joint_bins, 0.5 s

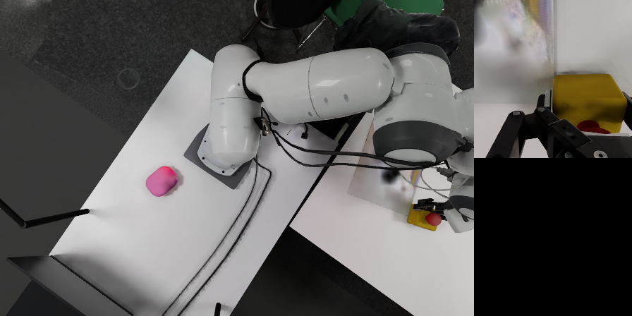R joints -57 51 -23 -90 11 135 88, 676 128 15, 1 -19 -98, 98 18 -2, 73. Camera 89 -130 954, -4 6 -100, 83 56 0

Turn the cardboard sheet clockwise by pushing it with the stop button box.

134 120 124 110 129 135 139 211
